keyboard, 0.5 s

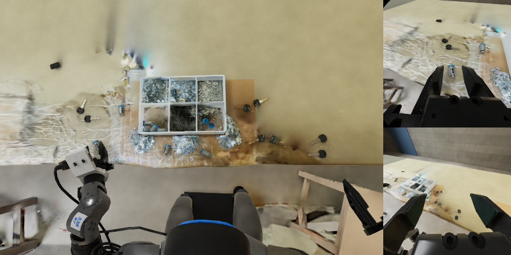R 276 458 13, -39 27 88, 92 1 40, 82. L -307 667 95, -29 48 83, 94 0 33, 35. Camera 701, -6 97 21, 100 6 0

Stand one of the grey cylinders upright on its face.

L> a1 f18 w1 x1
